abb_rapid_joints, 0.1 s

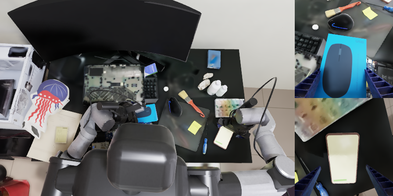R joints -17 -76 29 -87 -78 69 -56, 273 -472 43, 1 -1 -100, -44 -90 0, 103. L joints -11 20 -21 -123 40 79 121, 318 4 111, 27 -62 -73, -93 -37 -3, 88. Camera 37 -34 1210, 32 1 -95, 6 -100 1
T_ROB_R: MoveAbsJ [-17.3,-76.5,29.2,-86.7,-78.4,69.0,-55.5], vmax, fine, tool0;
T_ROB_R: g_MoveTo 102.8;
T_ROB_L: MoveAbsJ [-11.4,20.3,-20.6,-123.2,40.5,79.2,120.7], vmax, fine, tool0;
T_ROB_L: g_MoveTo 88.3;

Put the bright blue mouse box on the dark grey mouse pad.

T_ROB_R: g_MoveTo 103.4;
T_ROB_L: MoveAbsJ [-14.3,19.7,-25.8,-120.4,40.9,77.3,122.0], vmax, fine, tool0;
T_ROB_L: g_MoveTo 47.4;
